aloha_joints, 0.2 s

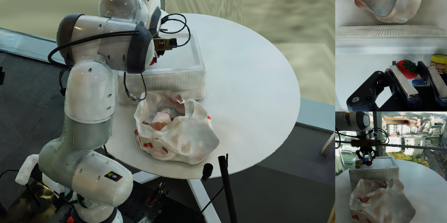R joints 4 20 14 -112 -6 136 -14, 605 192 196, 8 4 -100, -57 82 -1, 42. Camera -307 -410 1200, 55 31 -77, 50 -87 1
[0.066, 0.349, 0.248, -1.960, -0.101, 2.380, -0.246, 0.49]

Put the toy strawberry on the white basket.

[0.068, 0.402, 0.249, -1.914, -0.102, 2.396, -0.260, 0.02]
